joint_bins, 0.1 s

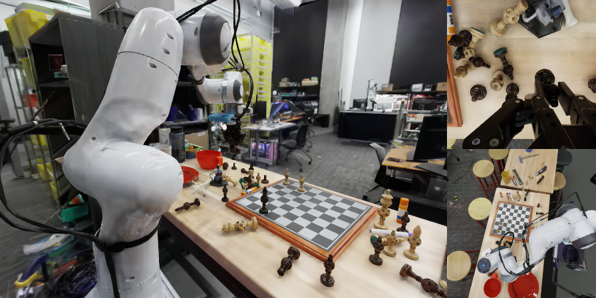R joints 15 23 16 -95 -8 118 35, 586 319 142, 1 -2 -100, 1 100 -2, 21. Camera -97 -389 391, 64 73 -24, 75 -66 0

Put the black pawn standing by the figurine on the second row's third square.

128 128 127 128 129 128 128 0
